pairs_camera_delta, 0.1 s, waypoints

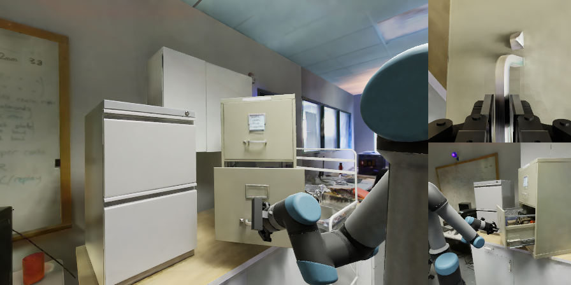R 166 305 706, -20 50 84, 12 -84 53, 12. Camera 529, -2 -100 1

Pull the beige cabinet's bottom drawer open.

position x=-25 y=+0 z=-102 rotation rx=-0.2 ry=-0.3 rz=+0.5 grip=-12
